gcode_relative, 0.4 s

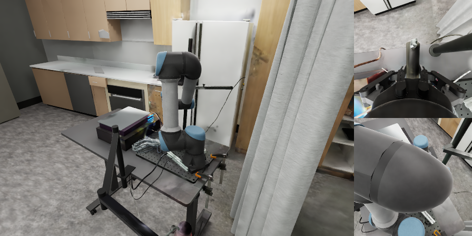R 431 -90 55, 5 -16 -98, -96 -28 0, 37. Camera -732 590 785, 76 -48 -44, -54 -84 0

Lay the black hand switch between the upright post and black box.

G91 G1 X0.4 Y-0.5 Z-9.5 A0.0 B0.0 C0.2 S0.0
